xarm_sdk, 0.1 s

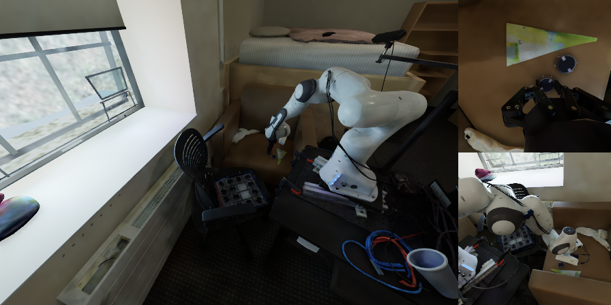R 449 -399 -284, 0 0 -100, -13 99 0, 45. Camera 117 684 618, 44 -63 -65, -82 -57 0
arm.set_servo_cartesian([449.0, -398.7, -283.7, -179.8, 0.2, -172.3])
arm.set_gripper_position(431)

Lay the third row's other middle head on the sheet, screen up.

arm.set_servo_cartesian([449.0, -398.7, -283.7, -179.8, 0.2, -172.5])
arm.set_gripper_position(257)
